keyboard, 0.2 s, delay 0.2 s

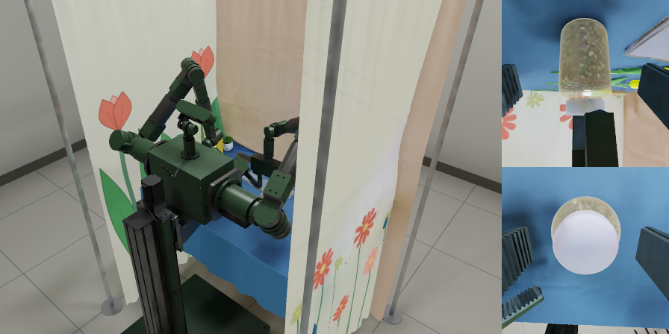R 73 1163 1534, 0 100 1, 80 0 -60, 74. L 5 1191 1558, 69 64 -32, 42 0 91, 86. Camera 1289, 0 56 83, 100 0 0

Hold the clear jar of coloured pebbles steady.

R> a1 f6 s1 x10 L> d8 f7 s5
